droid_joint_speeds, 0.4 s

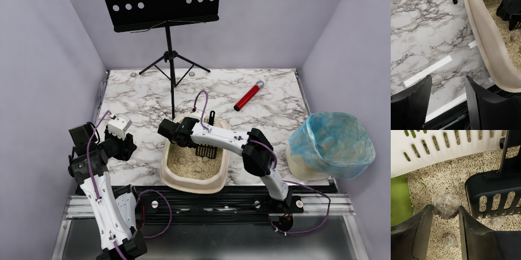R joints 63 124 108 -66 40 83, 271 65 92, 60 -18 -78, -36 -93 -6, 36. L joints 24 40 59 -67 41 37, 179 288 235, 72 -39 -57, -47 -88 0, 47. Camera -161 42 950, 48 0 -88, 0 -100 0

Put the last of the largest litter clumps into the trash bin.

[-0.07, -0.42, -0.11, -0.24, -0.01, -0.17, 0.65, 0.00, 0.00, 0.00, 0.00, 0.00, 0.00, 0.44]
